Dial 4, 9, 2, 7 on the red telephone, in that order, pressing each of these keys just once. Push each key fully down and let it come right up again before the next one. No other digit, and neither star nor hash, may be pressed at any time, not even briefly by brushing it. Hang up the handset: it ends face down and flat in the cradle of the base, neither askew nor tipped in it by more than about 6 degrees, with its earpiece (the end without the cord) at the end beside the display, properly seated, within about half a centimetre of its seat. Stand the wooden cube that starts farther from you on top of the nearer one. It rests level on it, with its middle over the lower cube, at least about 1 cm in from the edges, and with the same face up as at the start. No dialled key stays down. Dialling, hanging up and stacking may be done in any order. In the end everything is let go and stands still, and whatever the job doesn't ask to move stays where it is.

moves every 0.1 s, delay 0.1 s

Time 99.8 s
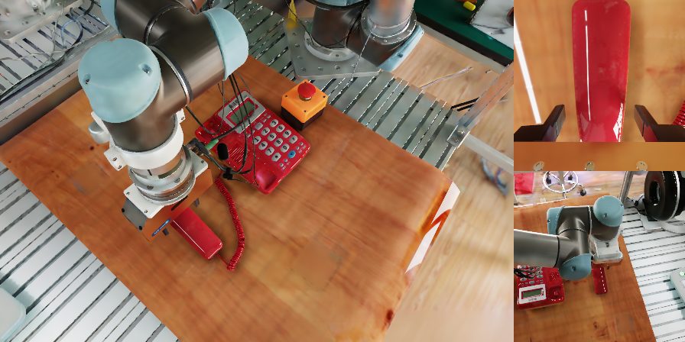C561 R468660311500600500433500426069

hold
hold
R500500501500500500461
R500500501500500500461
R500500500500500500473
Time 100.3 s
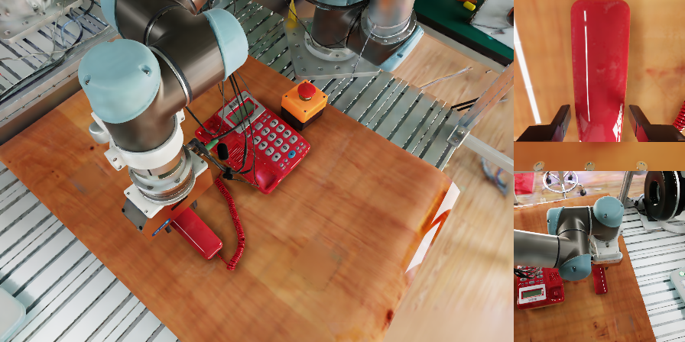C561 R468660311500600500433500426053

R500500500500500500483
R500500500500500500483
R500500500500500500483
R500496500
R500491500
R501481501
R501471501
R504464505503499504490
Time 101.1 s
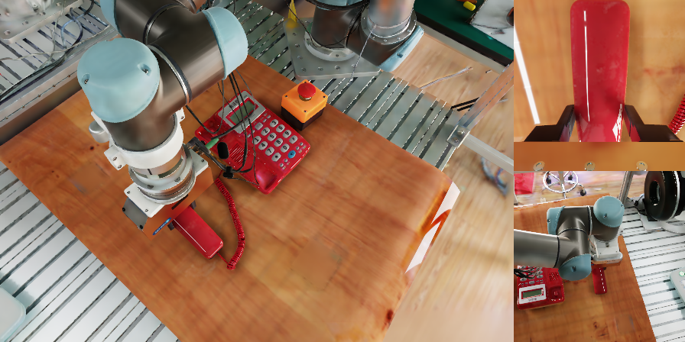C561 R468659312501600500433501426048

R507461510506497508490
R512462516506497508490
R515464519504498506490
R513473516502499504490
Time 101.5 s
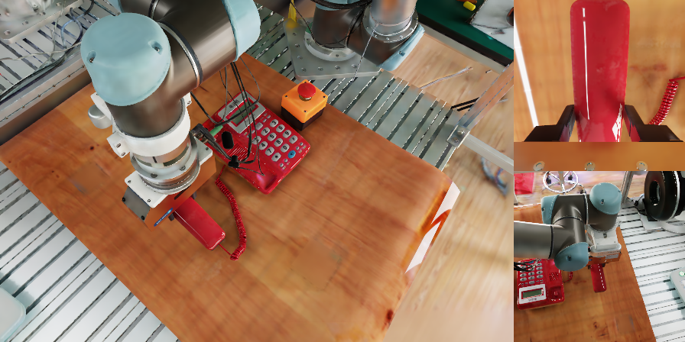C561 R469652313497600503434501425048

R510482512
R506489507
R503494503
R502496501
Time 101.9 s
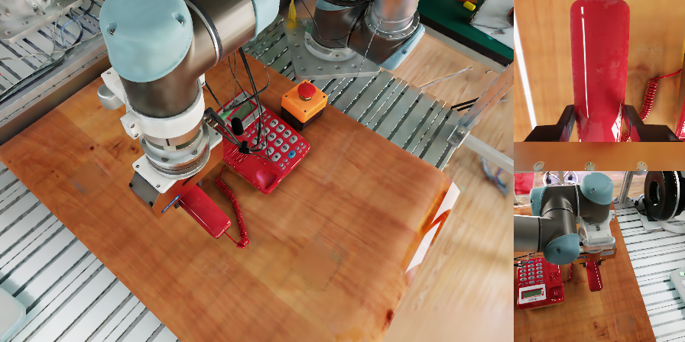C561 R472646317494600505435500424048

R501498500
hold
hold
hold
